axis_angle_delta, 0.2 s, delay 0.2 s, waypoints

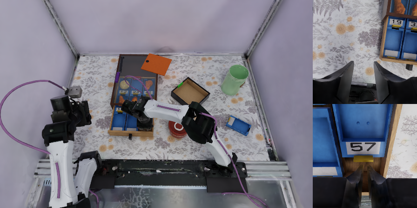R 203 75 46, 24 -3 -97, -2 -100 3, 10. L 184 335 220, 71 6 -71, 10 -100 1, 38. Camera -174 -3 966, 49 3 -87, 1 -100 -2

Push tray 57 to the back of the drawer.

right position: 3.3 0.0 0.9; rotation: 0.07 -1.00 0.00 6.0; gripper: 0.9
left position: 0.0 0.0 0.0; rotation: 0.88 0.45 -0.12 0.4; gripper: 3.8
